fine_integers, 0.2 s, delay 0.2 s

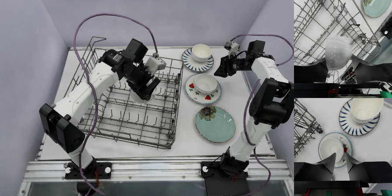R 469 -339 126, 53 55 -64, 58 -79 -20, 36. L 281 53 228, 18 -48 -86, -82 -56 14, 65. Camera -111 44 856, 50 0 -87, -1 -100 0
46913,-33882,12567,-24243,-6743,-10114,3621,28142,5251,22772,24298,-12281,5503,6458

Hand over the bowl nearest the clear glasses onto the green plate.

46911,-33868,12553,-24253,-6732,-10098,3550,30577,814,24339,24182,-16738,9962,4004
